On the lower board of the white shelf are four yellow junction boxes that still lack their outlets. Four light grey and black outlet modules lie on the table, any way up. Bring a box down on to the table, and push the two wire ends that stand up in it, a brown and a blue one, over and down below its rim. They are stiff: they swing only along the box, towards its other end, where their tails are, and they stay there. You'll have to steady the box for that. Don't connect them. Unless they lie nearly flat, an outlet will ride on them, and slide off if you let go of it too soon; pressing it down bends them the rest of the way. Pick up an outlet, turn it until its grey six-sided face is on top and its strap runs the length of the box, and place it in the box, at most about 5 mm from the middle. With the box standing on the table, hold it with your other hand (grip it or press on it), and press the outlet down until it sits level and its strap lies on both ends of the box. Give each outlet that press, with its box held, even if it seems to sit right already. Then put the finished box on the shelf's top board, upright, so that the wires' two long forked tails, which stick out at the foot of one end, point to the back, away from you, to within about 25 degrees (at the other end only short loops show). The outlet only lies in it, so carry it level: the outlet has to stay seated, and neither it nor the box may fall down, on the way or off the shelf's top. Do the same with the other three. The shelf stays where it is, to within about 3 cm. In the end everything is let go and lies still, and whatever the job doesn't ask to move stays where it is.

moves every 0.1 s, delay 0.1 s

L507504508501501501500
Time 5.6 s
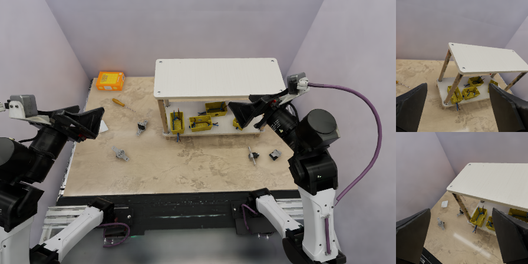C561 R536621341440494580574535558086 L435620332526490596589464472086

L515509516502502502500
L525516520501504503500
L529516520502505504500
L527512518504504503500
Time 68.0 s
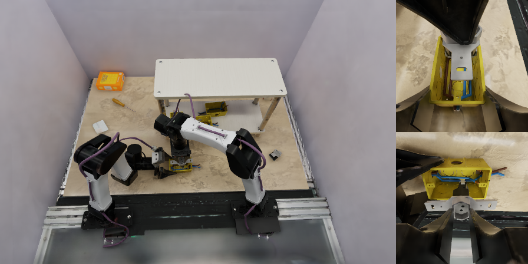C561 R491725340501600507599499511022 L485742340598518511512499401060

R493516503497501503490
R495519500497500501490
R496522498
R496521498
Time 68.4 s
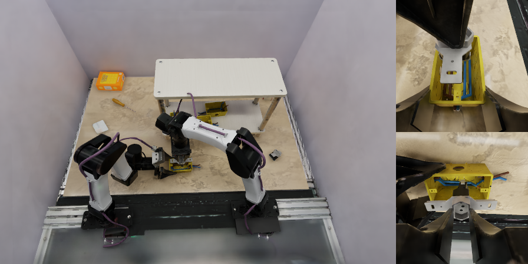C561 R490727342498600507600501509022 L485742340598518511512499401060

R495520498
R496520498
R496520498
R496519498497500499490
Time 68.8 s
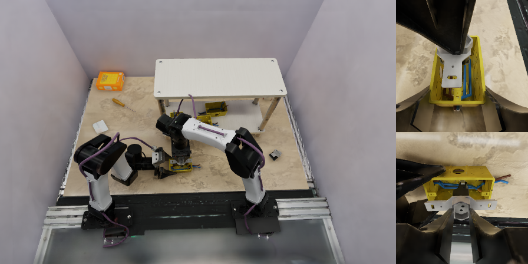C561 R490729342498600508600502509022 L485742340598518511512499401060

R496519498497500499490
R497519498497500499490
R497518497497500499490
R498516497497500499490
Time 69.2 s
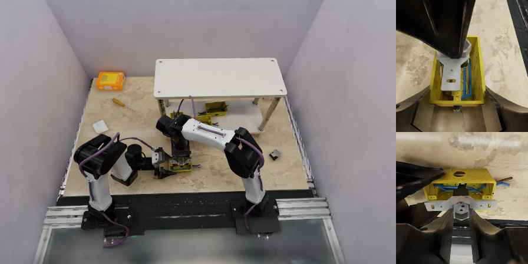C561 R490730342497600508600502509022 L485742339598518511512499401060

R497514498497500499490
R497514497497500499490
R497514497497500499490
R498512497497500499490
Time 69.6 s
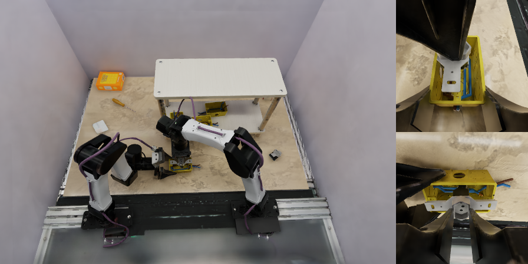C561 R490732342497600507600502509022 L485742339598518511512499401060

R499508498
R499503498
hold
hold
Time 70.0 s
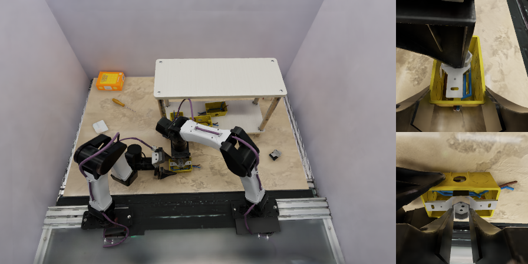C561 R490734342498600505600501509022 L485742339598518511512499401060

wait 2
R500499500500500500522
R500499500500500500522
R500499500500500500521
hold
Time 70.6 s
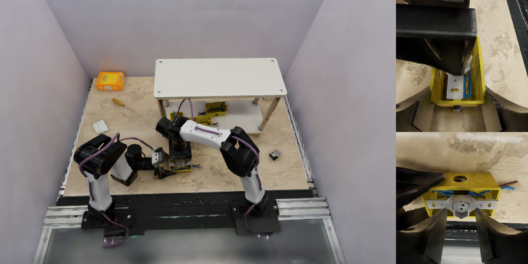C561 R489734342498600505600501509042 L485742339598518511512499401060

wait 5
R500492500
R500486500500501500500
R500486501500506499500
R499486503501511499500
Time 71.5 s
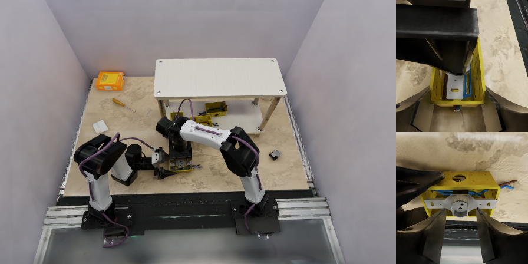C561 R490734341499600504600501509043 L485742339598518511512499401060

R499487504501516499500
R500490505501519498500
R500491505501515498500
R500492506502510498500
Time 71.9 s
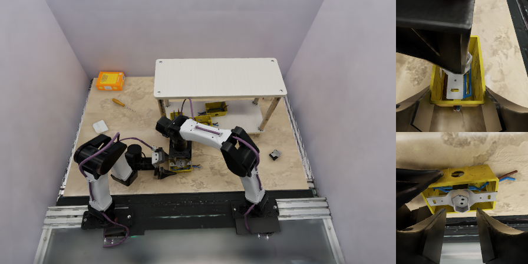C561 R490732341500600503600500496043 L485742339598518511512499401060

R501493507502506498500
R502495506502503498500
R502495506502502498500
R502496507502501499500
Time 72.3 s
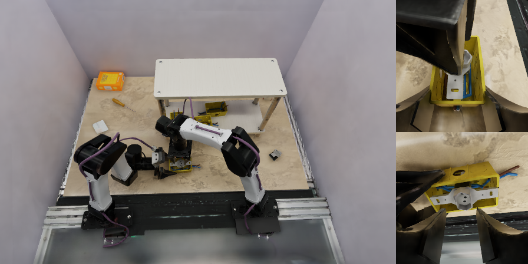C561 R489731341500600503600500490043 L485742339598518511512499401060

R501497506
R502499504
R501500502
hold
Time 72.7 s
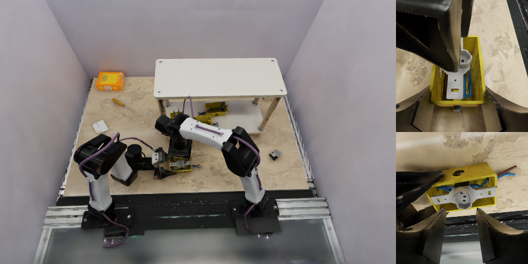C561 R489730342501600505599499490043 L485742339598518511512499401060

hold
hold
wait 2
R500500499500500500460
R500500499500500500460
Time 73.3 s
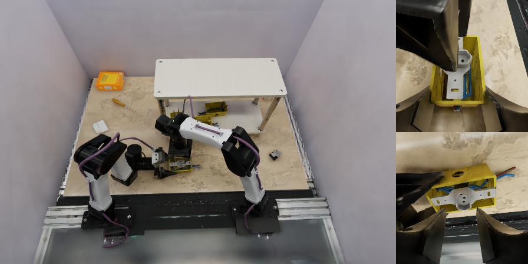C561 R489730342502600505599499490038 L485742339598518511512499401060

R500500499500500500468
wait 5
R501504500
R502508500
R504513500
R504517499500500498500
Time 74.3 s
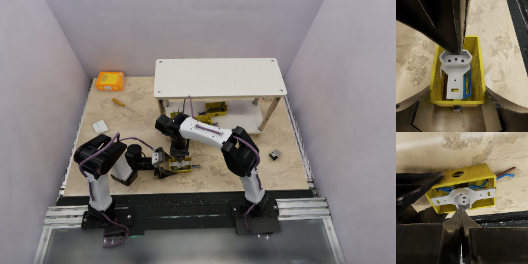C561 R489731342502600505599499490000 L485742339598518511512499401060

R506521499499500497500
R506523500499500496500
R507522500499500495500
R507520499499500495500
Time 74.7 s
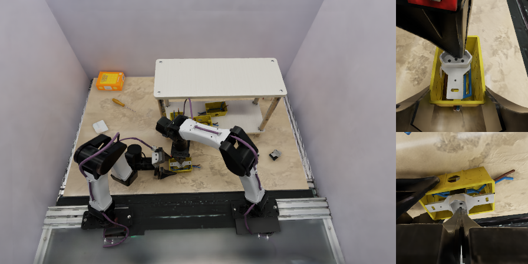C561 R490734342504600504599497490000 L485742339598518511512499401060

R507519499500500496500
R507519500500500496500
R507520500500500496500
R507520500500500496500
R506518500500500496500
R505515500500500497500
R502508500500500499500
R499500501501500502500
R498492501
R498485501
R498485501
R497486501
R499489500
R499491500
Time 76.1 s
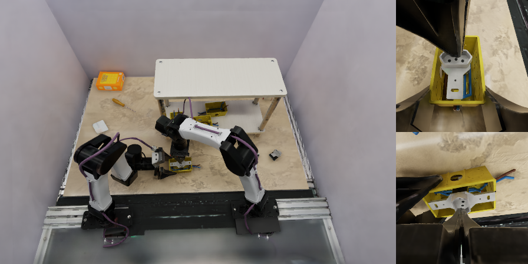C561 R490732342503600505599497490000 L485742339598518512512499401060

R499491501
R498492501
R498492501
R498493501
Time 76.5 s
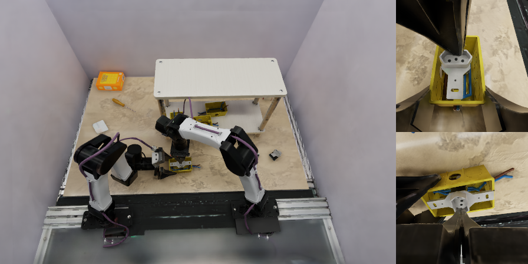C561 R490732342504600504599497490000 L485742339598518512512499401060

R498493501
R498494501
R499497500
hold
